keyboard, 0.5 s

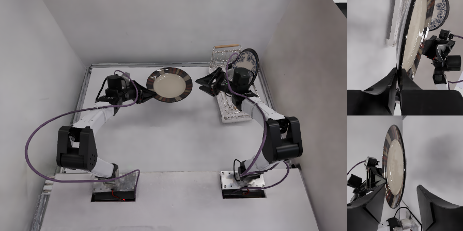R 132 718 571, -73 28 62, 37 93 2, 51. L -97 738 529, 74 39 55, 30 -92 25, 6. Camera 976, 0 87 48, 100 0 0

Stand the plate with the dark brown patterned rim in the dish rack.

R> a34 f13 w10 j1 L> x6
